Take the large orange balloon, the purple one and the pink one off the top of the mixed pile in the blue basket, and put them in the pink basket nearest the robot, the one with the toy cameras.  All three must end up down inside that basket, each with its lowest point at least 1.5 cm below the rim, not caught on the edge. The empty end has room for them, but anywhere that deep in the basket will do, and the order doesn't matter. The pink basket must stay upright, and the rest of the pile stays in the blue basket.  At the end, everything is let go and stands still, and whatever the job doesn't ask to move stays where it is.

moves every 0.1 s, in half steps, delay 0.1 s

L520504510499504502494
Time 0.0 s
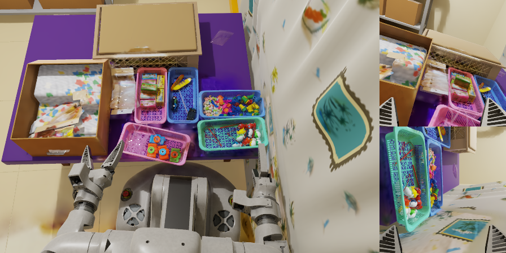C564 R566762349503536593499407536119e520719197 L432758360508532594594467503119e437720195

L539508520498510506494
L568516534496516509484e425556537
L588518544495520513488e414576558
L613522552494528515478
L616520560495528517485
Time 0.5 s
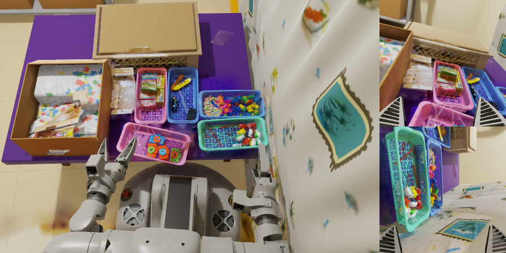C564 R566762349503536593499407536119e520719197 L450762368519537591596474491091e427733207

L616520564495528517477
L616518566495528517486
L613518567495528517477
L610516568497526518486
L608516569497526518477
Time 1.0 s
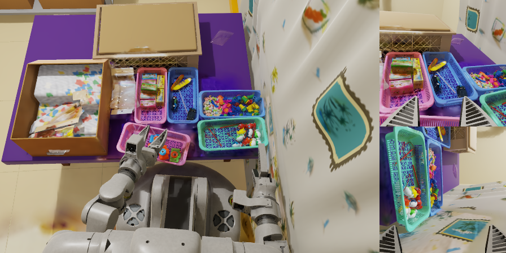C564 R566762349503536593499407536119e520719197 L482768381535546582594486468050e422754241

L608518569495526517486
L594514566495522517482
L584510560498520514491
L559504545500514511489
L545506533499510508495
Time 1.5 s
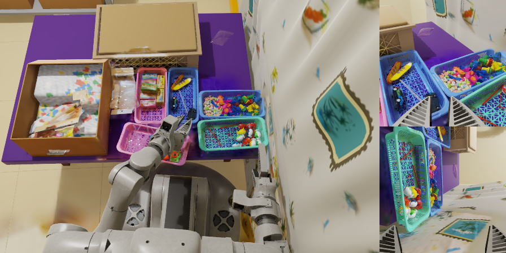C564 R566762349503536593499407536119e520719197 L505773394544553573587496451022e426759273

L524504516499506504500
L506502507e490496520
hold
L496504500
L498504499
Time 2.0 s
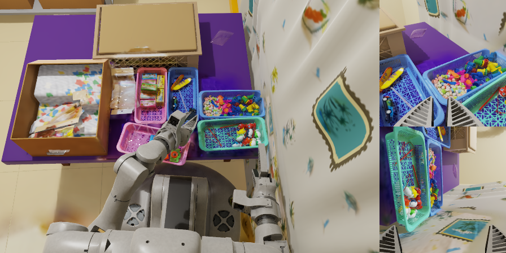C564 R566762349503536593499407536119e520719197 L508773396545554571586497448018e425758281

L498504499
hold
hold
L514506508497500501500
L531512515495500502500
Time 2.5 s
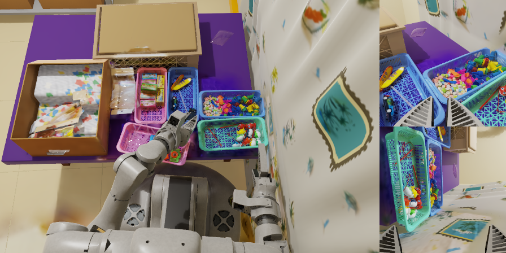C564 R566762349503536593499407536119e520719197 L509774397544555571586497449018e426757283

L552516525494500504500e524488559
L564518534494500504500
L578518542492500503500
L587520546492500503500
L577514544494500504500
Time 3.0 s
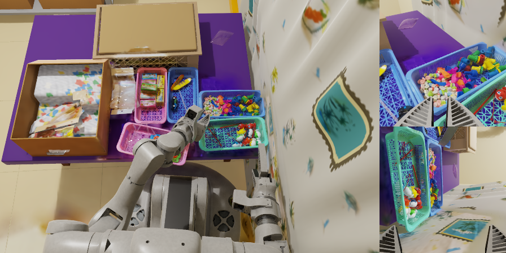C564 R566762349503536593499407536119e520719197 L525782404542562566586496449018e435754295

L566510540495500502500
L550504531
L538500524500498500500
L518496514e504488523
L508494507e493492517
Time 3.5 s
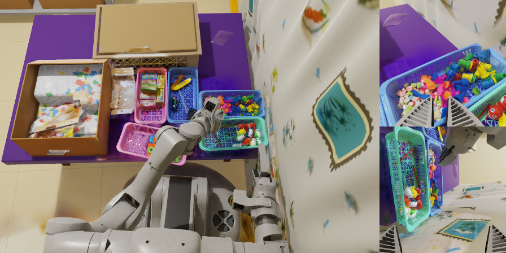C564 R566762349503536593499407536119e520719197 L536784409541565564586496449018e445750304

L497494507
L500496504
L502496501
hold
hold
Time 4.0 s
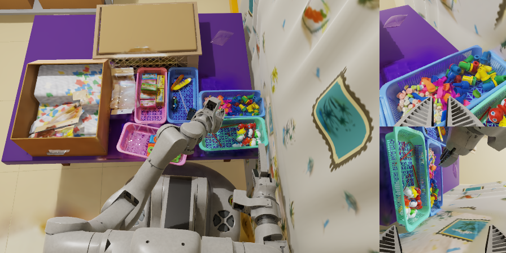C564 R566762349503536593499407536119e520719197 L536784410541564565586496449018e444748306

L508508512500502500500
L514518525497504501500
L518532540497506503500
L522536548497508501500
L518542551497508501500e486460557
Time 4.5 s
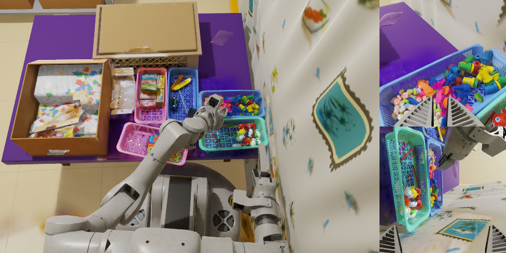C564 R566762349503536593499407536119e520719197 L540790416543566562584496446018e443745312

L515544549497506503500e491458555
L507538537
L504532521
L503530508
L500526506
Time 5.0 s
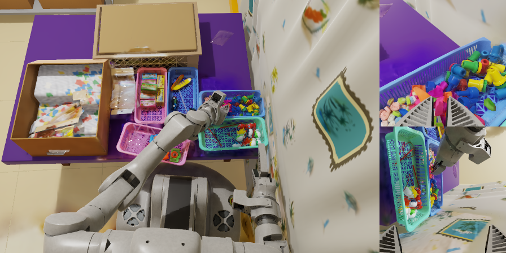C564 R566762349503536593499407536119e520719197 L542799423544567559582496444018e442739319

L498516506
L497510503
L496508500502500501495
L496508500501500503495
L494508500499500502494
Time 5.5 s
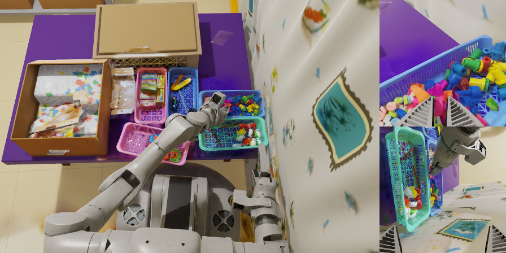C564 R566762349503536593499407536119e520719197 L543801423545566560582495443014e442739319

L491506501499500502495
L491506501501498503495
L490506503501498503495
L493506501499500502495
L496506500499500502495
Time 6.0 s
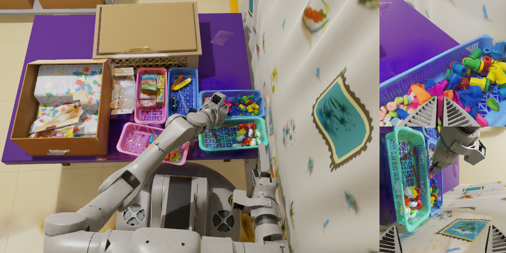C564 R566762349503536593499407536119e520719197 L543801423544566560582496444006e442739319

L496506499499500502495
L496504499499500502495
L496492499499500502507
L496480499
L497462492
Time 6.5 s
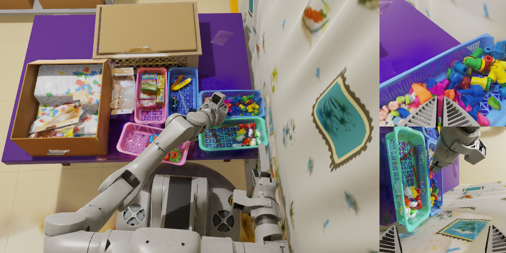C564 R566762349503536593499407536119e520719197 L541801423543568560583497444006e442739319

L500446489
L496444473
L490446459
L484454448
L479460444e474524472
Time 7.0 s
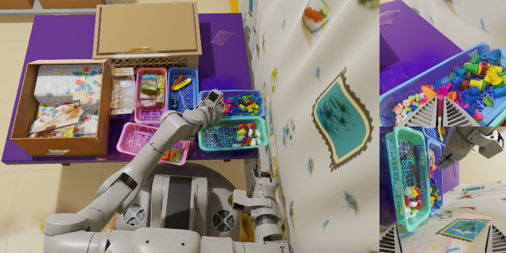C564 R566762349503536593499407536119e520719197 L537788418543567560583498444005e440741317

L490478461e478512485
L496490488
L505496498
L508494497
L508494497
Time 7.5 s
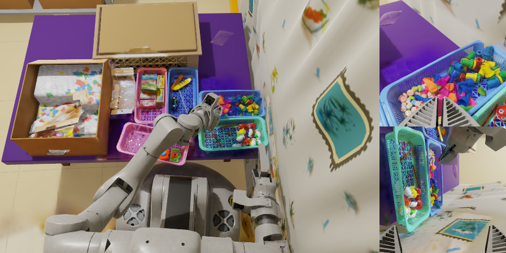C564 R566762349503536593499407536119e520719197 L535786413543568560583497444005e438744314

L505494498
L504496500
hold
L503500499501500498496
hold
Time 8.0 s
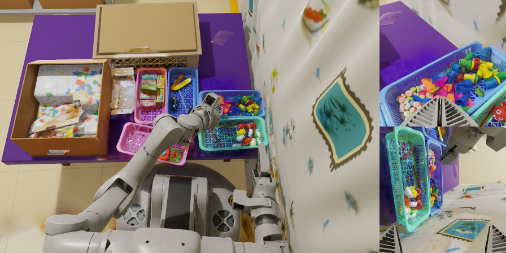C564 R566762349503536593499407536119e520719197 L535786413543567560583497444000e438744314

hold
hold
hold
L502498501500500500507
hold
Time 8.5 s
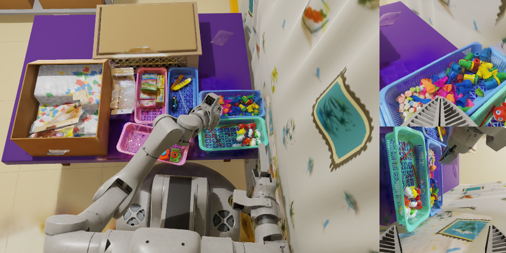C564 R566762349503536593499407536119e520719197 L536786413544567560583496444000e436743315

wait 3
L482502491497502503514
L466506482491504505508
L449508477488506508512
L445508471487508510508
L435504491493504512510
L442504500496502509506
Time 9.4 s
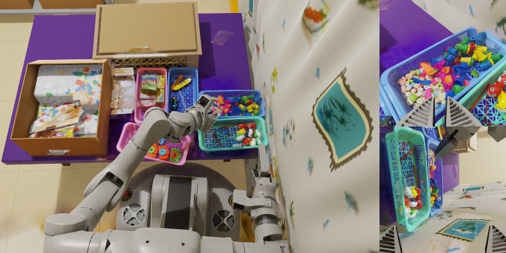C564 R566762349503536593499407536119e520719197 L527787406544574551579494439017e429740318

L467504502498502506500
L484504502
L495502502
L496504500
L496502500
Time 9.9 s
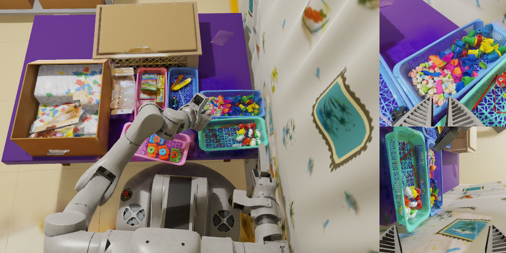C564 R566762349503536593499407536119e520719197 L523787406543576550579496439019e426735323

L496502500
L497502501
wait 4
L508504512493496506500
L516506524485494511500
L529500540480492513500e569412580
L534496550476490516500
L534494555476488516500
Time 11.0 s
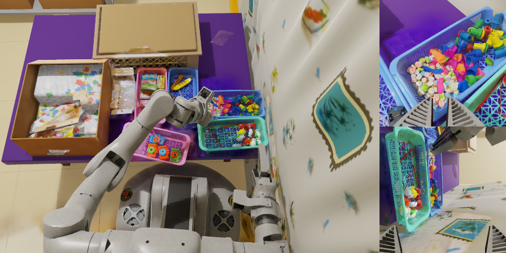C564 R566762349503536593499407536119e520719197 L526792412531586539583495444019e436722332

L537494543479490515500
L525490534487494510500
L516492526e537414519
L510504519e513454510
L503508520
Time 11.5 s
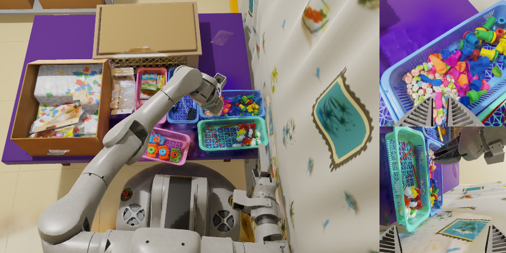C564 R566762349503536593499407536119e520719197 L531794417523593530585496447019e452698342

L505510515
L504508510
L506506507
L506508507
L506510507e506484502
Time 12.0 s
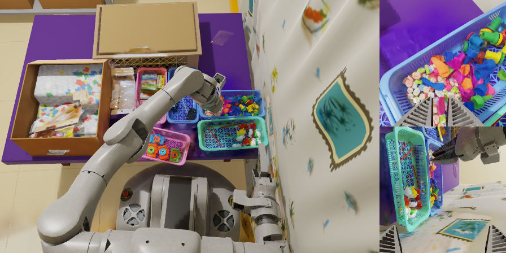C564 R566762349503536593499407536119e520719197 L531797418523592530585496448019e454695343

L506508507e506482502
L504498512
L503496508
L506498502
L506498502
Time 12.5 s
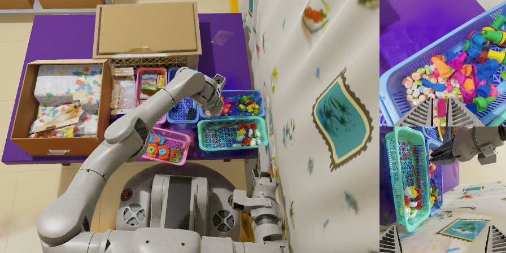C564 R566762349503536593499407536119e520719197 L531799419523592531585496448019e455693343

L506498502
L506498502
L504498501
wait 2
L502508501
L502516501
L499516504
L499514504
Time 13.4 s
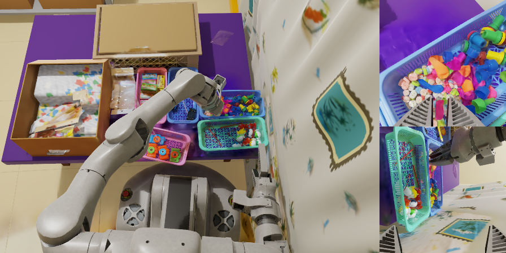C564 R566762349503536593499407536119e520719197 L532801419524592530585495448019e456693343

L499512504
L497508503
L497506503
L497506503
L497504501502500501495
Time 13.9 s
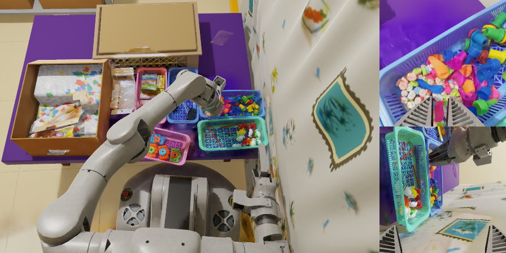C564 R566762349503536593499407536119e520719197 L532802419524592531585495448019e457693342

L497502501502500501495
L497502501500500500494e502492501
L498502499500500500495e506488500
L498500499500498500495
L498502499500500500495
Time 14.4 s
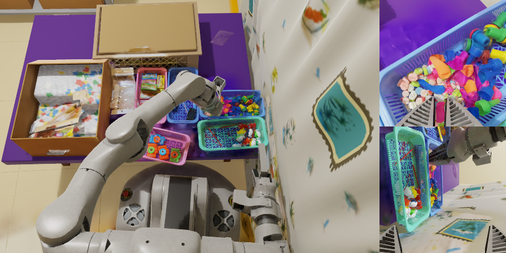C564 R566762349503536593499407536119e520719197 L532803420524592532585496448013e457692343

L501502498500500500507
L499504497
L499502497
hold
L499492497
L499480497
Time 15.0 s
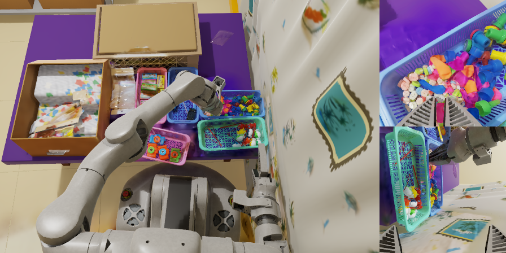C564 R566762349503536593499407536119e520719197 L532802420524592532586496448012e455692343

L497460497
L494446498
L493440495
L490440492
L494464493
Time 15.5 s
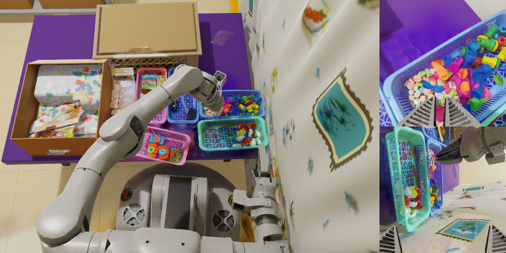C564 R566762349503536593499407536119e520719197 L531789418524592532586495449012e452691344

L495492496e499492502
L497502497
L498494506
L503494503
L504496501
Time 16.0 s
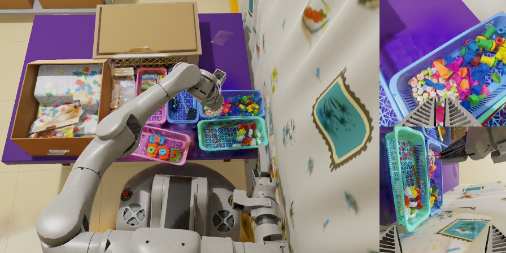C564 R566762349503536593499407536119e520719197 L531789418523592531585496448012e450691345

hold
hold
L498500499500500500507
hold
hold
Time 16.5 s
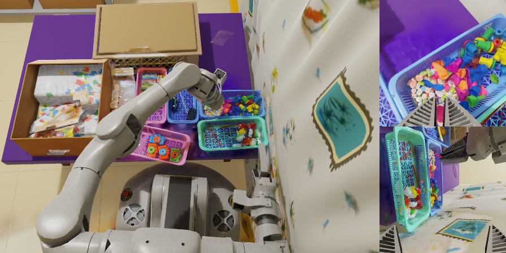C564 R566762349503536593499407536119e520719197 L531788418524592532585496448010e449691345

hold
hold
hold
L480500490
L460500482500498500500
L425502466503496499500
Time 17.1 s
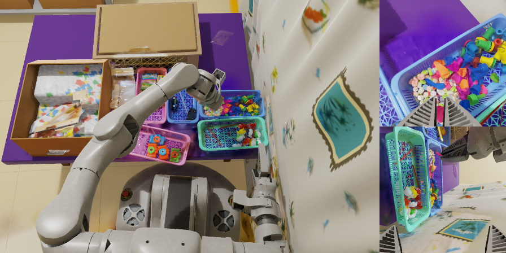C564 R566762349503536593499407536119e520719197 L528787416524592532586496449010e441692344

L404506455504496500500
L377502457507494499500
L362480472510490496500
L362484462510488496500e347458458
L365492454508486497500e361466444
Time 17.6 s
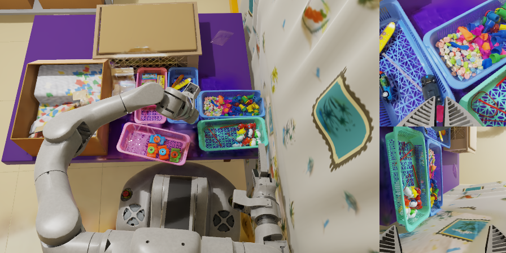C564 R566762349503536593499407536119e520719197 L501789402524590537588496452010e410692339

L372488455509484495500
L369496449508482497500
L366504448510480497500e391482406
L366506448510480497500
L378512451510482497500
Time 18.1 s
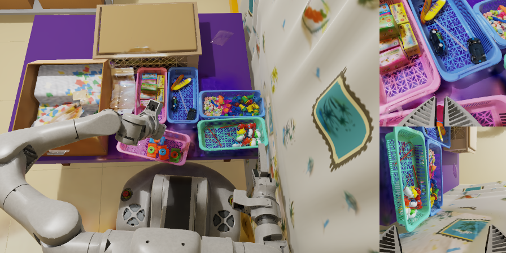C564 R566762349503536593499407536119e520719197 L471788389522586547594495465010e382687322

L386524452507482499500
L422548462500490500500
L454562479496496500500
L479556494
L486546498497500501500
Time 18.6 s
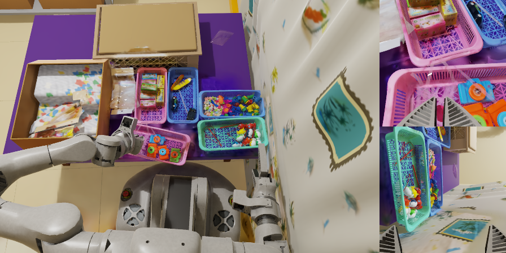C564 R566762349503536593499407536119e520719197 L454798382518585549596495472010e372686307

L496528500
L499514502
L500504504502500501516
L500502504502500501516
L500500504502500501510
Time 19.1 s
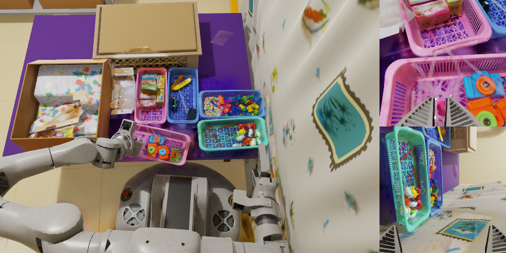C564 R566762349503536593499407536119e520719197 L454802381518586548596495472023e372688308

L500500504
L499500504
hold
hold
L501480503
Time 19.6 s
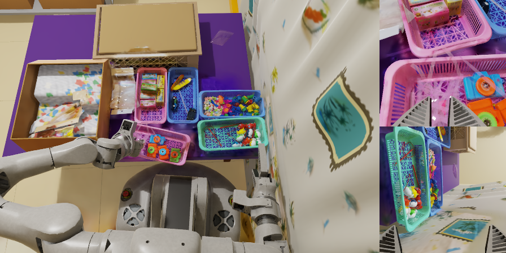C564 R566762349503536593499407536119e520719197 L454802381518586548596496472024e372688308

L503462503
L517436507505502498500
L526424510507502499500
L562444527512504496500
L596466545519506495500
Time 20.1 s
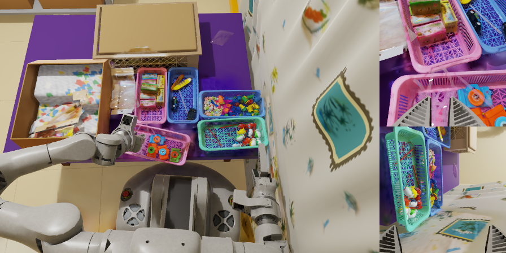C564 R566762349503536593499407536119e520719197 L459789385519583553596496472024e374687310

L617484552520506493500
L621494549516506492500
L622496549516508492500
L619486557520508493500
L620482561517504494500e609464598
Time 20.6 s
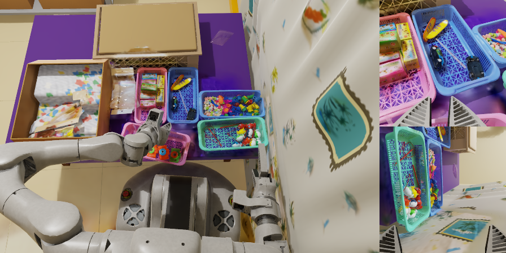C564 R566762349503536593499407536119e520719197 L486789397526573564594496466024e389693327

L621478564516502493500e627448597
L623456580517502494500
L623470565515502495500
L603490544510502496500
L590490539508502497500e576514520
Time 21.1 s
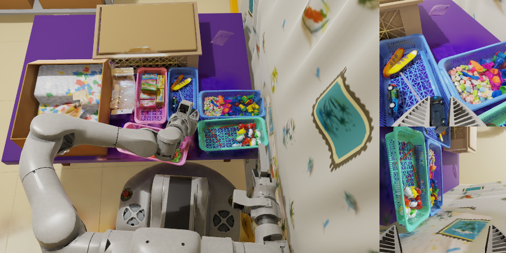C564 R566762349503536593499407536119e520719197 L512786412529564571594497465024e414688343

L565494526e552514510
L546506510503504499500
L525506502
L511502500
L504500500
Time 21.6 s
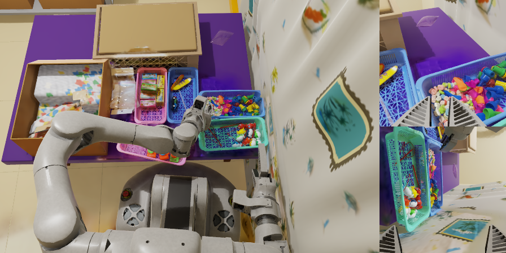C564 R566762349503536593499407536119e520719197 L522785416530562573593497464024e425690345

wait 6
L511504509497498501500
L523510518496496500500
L538520524495494502500
L543526526492494503500
L553528530490494503500e584494501
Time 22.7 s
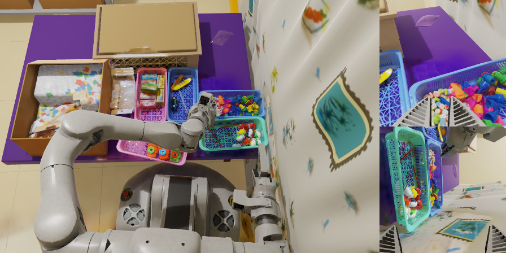C564 R566762349503536593499407536119e520719197 L528788422527564572595496468024e433691346

L557530536490494503500e594494497
L543514528
L534516518497498503500
L530530516495496502500
L525536512
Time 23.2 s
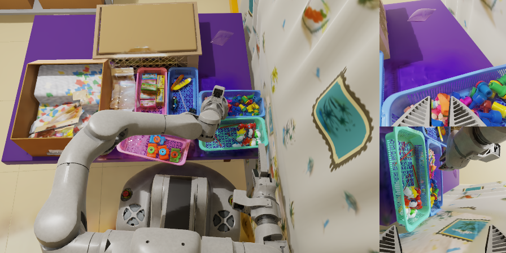C564 R566762349503536593499407536119e520719197 L537793430523567571596496472024e448691345

L514540502e539510490
L503538497e527506492
L503520503
L503510503
L501512498
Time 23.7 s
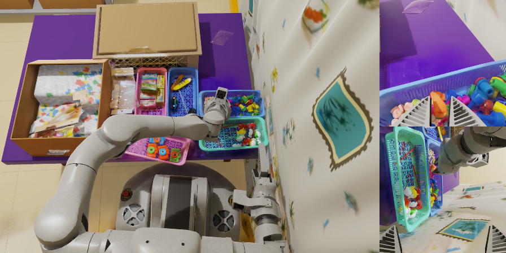C564 R566762349503536593499407536119e520719197 L539800431523568570596496472024e456694343

L500508496497500501495
L500506496497500501495
L498506495497500501494
L495504496497498501494
L495504496497498501495
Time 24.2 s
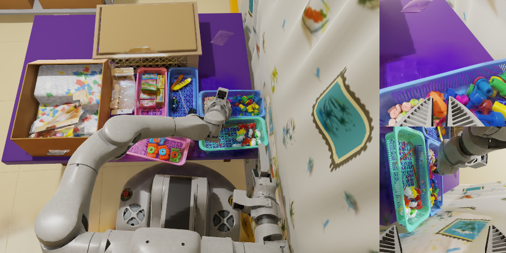C564 R566762349503536593499407536119e520719197 L540800431523568570596496472017e456694342

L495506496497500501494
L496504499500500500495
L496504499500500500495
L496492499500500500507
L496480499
